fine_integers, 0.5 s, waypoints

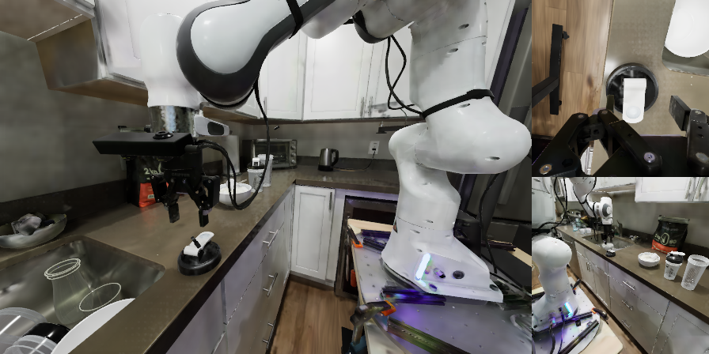R 502 287 115, 0 0 -100, 99 16 0, 66. Camera 236 522 284, 36 -90 -23, -93 -37 1
50189,28653,11453,-20299,-23956,0,6587

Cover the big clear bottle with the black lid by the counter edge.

50124,28540,4383,-20283,-23957,-7,6566
